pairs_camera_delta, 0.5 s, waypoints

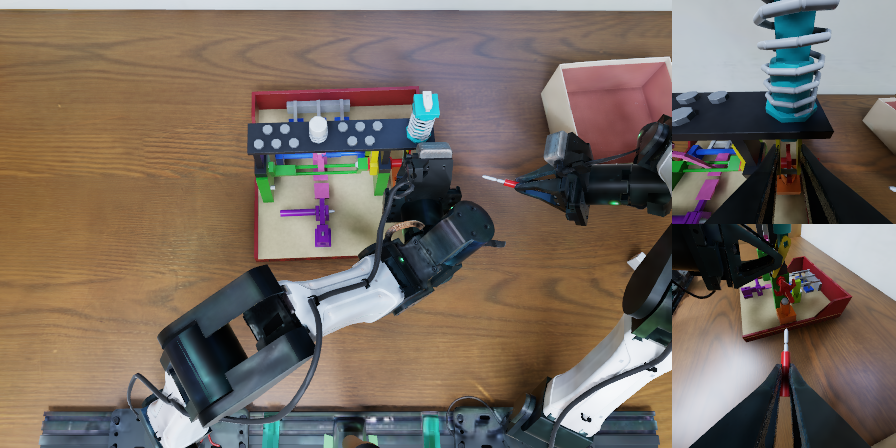R 283 -59 845, -83 -4 56, 27 -90 34, 9. L 113 -95 816, -4 -84 55, 100 -4 2, 22. Camera 900, 0 -32 -95

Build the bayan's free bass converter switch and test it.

R: position x=-71 y=-68 z=-37 rotation rx=+4.8 ry=-4.1 rz=-16.7 grip=-9 | L: position x=+0 y=+0 z=+0 rotation rx=-0.1 ry=+0.0 rz=+0.1 grip=-22
